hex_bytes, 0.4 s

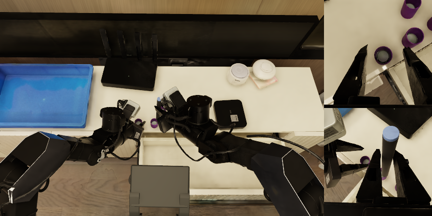R 8 689 342, -57 47 67, 79 8 61, 14. L -71 793 342, 38 64 67, 87 0 -50, 41. Camera 854, 2 90 44, 100 -2 0

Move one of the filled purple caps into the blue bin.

8018027FA7FB7F97FCFFF7EE7FF80780080080094B
